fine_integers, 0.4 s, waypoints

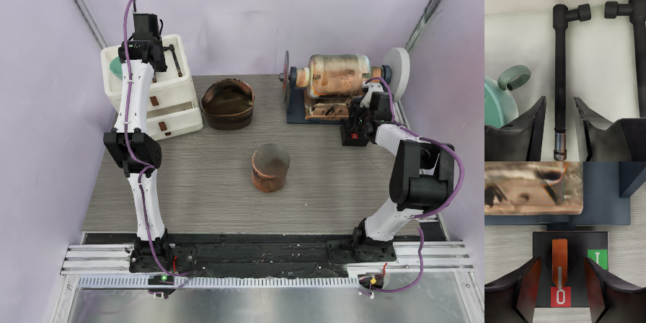R 427 -368 80, 77 -8 -63, -10 -100 0, 46. L 564 321 263, 73 28 -62, 21 -96 -18, 26. Camera -175 30 909, 49 2 -87, -4 -100 -4
42710,-36844,8015,27979,-1389,13268,4559,56438,32095,26311,-26140,-1734,-12129,2642

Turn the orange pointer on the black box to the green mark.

42718,-36783,8113,28001,-1369,13280,4,56353,32038,26264,-26154,-1675,-12151,1944
